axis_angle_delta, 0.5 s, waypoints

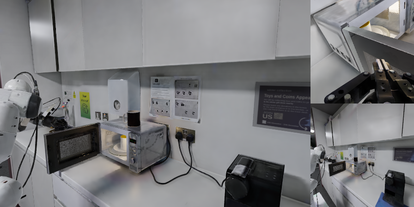R 525 390 246, 71 -59 -38, -70 -66 -26, 2. Camera -102 -756 579, 81 57 -14, 58 -82 0

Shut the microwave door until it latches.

position: -0.1 -0.5 -0.7; rotation: -0.16 -0.73 -0.66 2.0; gripper: 0.2
